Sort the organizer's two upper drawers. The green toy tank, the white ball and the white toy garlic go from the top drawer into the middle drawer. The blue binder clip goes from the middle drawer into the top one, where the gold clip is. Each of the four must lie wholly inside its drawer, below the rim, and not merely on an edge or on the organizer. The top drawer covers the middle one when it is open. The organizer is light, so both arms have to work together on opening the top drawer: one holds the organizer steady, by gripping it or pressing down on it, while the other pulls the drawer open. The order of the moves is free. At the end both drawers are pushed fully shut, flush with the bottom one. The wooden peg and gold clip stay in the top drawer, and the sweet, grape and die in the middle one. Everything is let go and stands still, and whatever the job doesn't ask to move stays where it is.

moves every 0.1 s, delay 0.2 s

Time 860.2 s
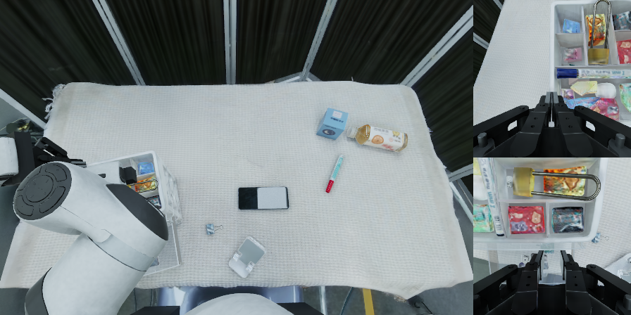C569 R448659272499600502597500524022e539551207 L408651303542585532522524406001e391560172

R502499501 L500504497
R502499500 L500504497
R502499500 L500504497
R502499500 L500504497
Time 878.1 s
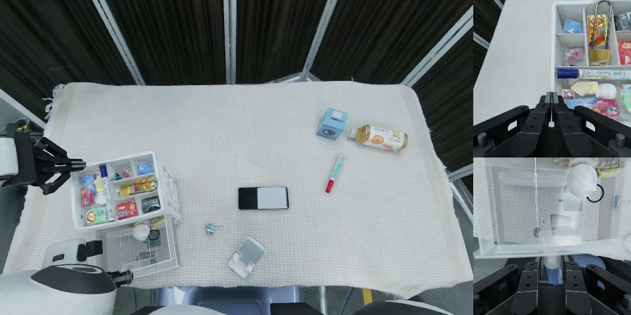C569 R436673246513599509597485521022e532556218 L408651303542585532523524406001e391560172

R485502542506499506490 L501504496
R487501531503499503490 L501504496
R489501524 L501504496
R490501518 L501504496
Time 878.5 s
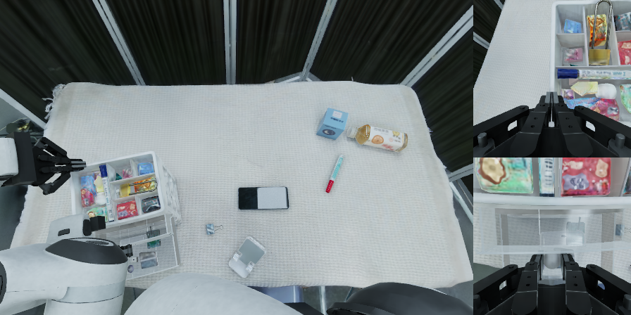C569 R433674258507599515597490521022e532557221 L408651303542585532523524406001e391560172

R491502515 L501504496
R493502511 L501504496
R495502507 L501504496
R495505497501494502490 L501504496
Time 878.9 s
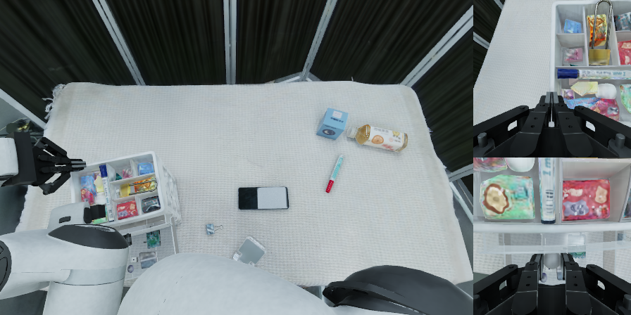C569 R432674263505599516598492520022e531559224 L408651303542585532523524406001e391560172

R495508488501491505490 L501504496
R496511481501487508490 L501504496
R500513475501486508490 L501504496
R505513475502485508490 L501504496
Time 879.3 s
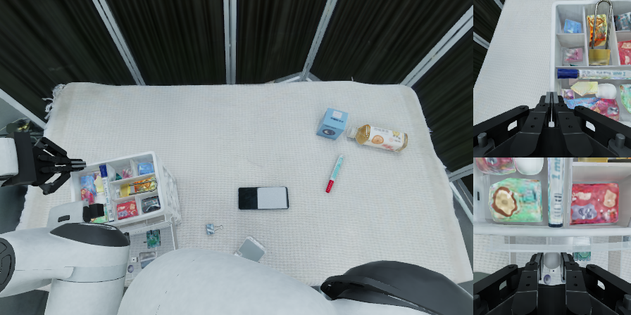C569 R428675261499599515597497524022e531559225 L408651303542585532523524406001e391560172

R508510477503486508490 L501504496
R510505486504489505490 L501504496
R511502494504493502490 L501504496
R510505501504495500490 L501504496
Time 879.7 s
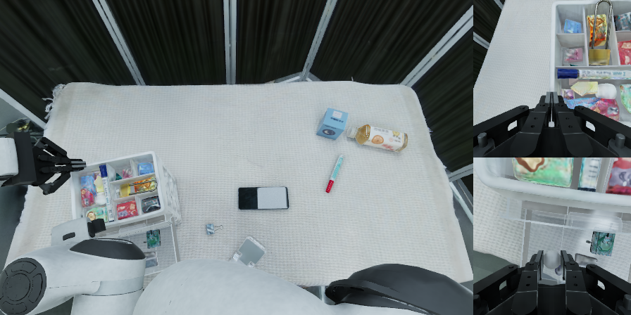C569 R426679253488598513593507535022e532558224 L408651303542585532523524406001e391560172

R507511505504497500490 L501504496
R505519506503497500490 L501504496
R503527506 L501504496
R499530502 L501504496
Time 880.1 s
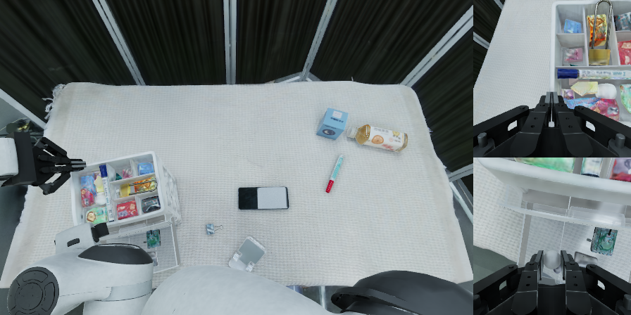C569 R428681254487598515592506538022e533558224 L408651303542585532523524406001e391560172

R497530499 L501504496
R495527498 L501504496
R494524500 L501504496
R493516501 L501504496
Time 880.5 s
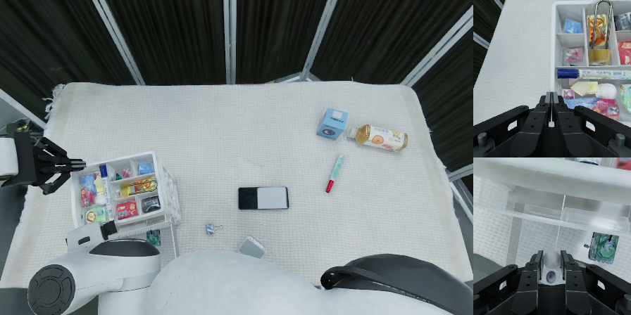C569 R429687255488598516592505539022e531560227 L408651303542585532523524406001e391560172

R493510502 L501504496
R493505502 L501504496
R494502502 L501504496
R494502501 L501504496
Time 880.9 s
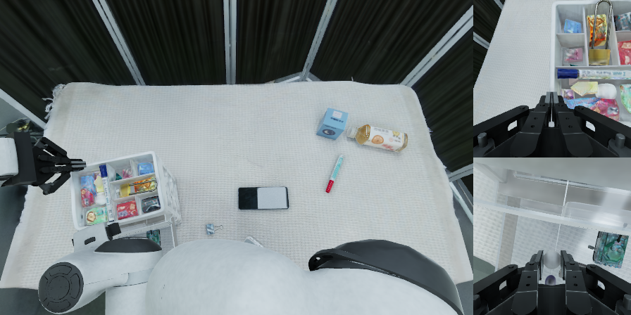C569 R429692255488598515592506539022e529563230 L408651303542585532523524406001e391560172

R495502501 L501504496
R496502500 L501504496
R497502500 L501504496
R498502500 L501504496
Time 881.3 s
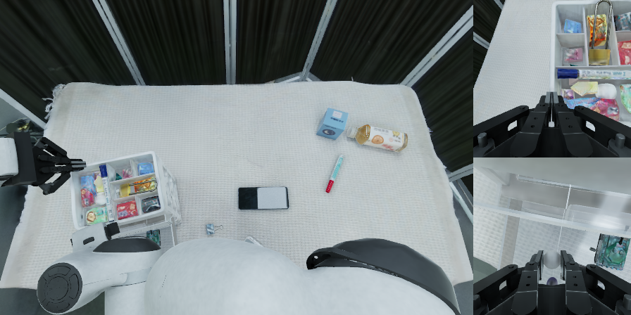C569 R428692255487598516592505539022e529563230 L408651303542585532523524406001e391560172

L501504496
L501504496
L501504496
L501504496
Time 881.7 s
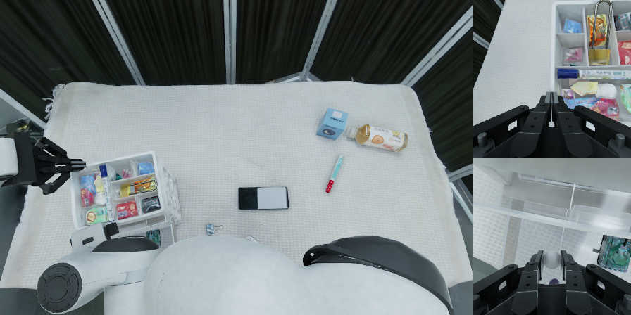C569 R427693255487598515592506539022e528564231 L408651303542585532523524406001e391560172

L501504496
R501499500501500500514 L501504496
R501499500501500500513 L501504496
R501499500500500500513 L501504496
R501499500500500500506 L501504496
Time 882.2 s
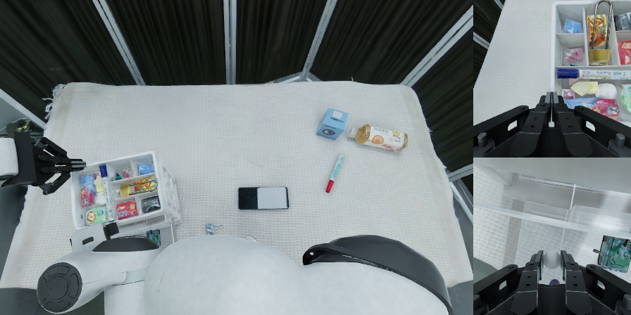C569 R427693255487598516592506539029e528564231 L408651303542585532523524406001e391560172

L501504496
L501504496
L501504496
L501504496
L501504496
L501504496
L501504496
R504478497 L501504496
R507456494 L501504496
R515438497498503497495 L501504496
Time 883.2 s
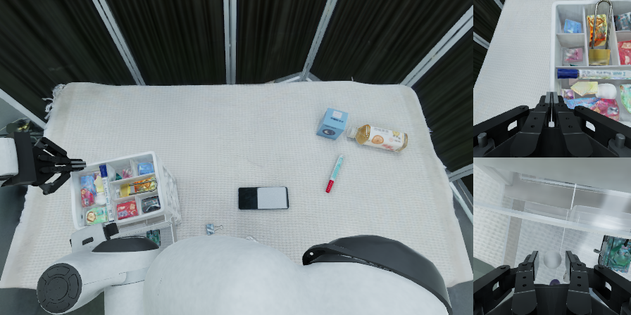C569 R427692255487598515592506539035e529562229 L408651303542585532523524406001e391560172

R526429501497506493495 L501504496
R536432507496509490490 L501504496
R540438511495511489495 L501504496
R542451521495509490493 L501504496
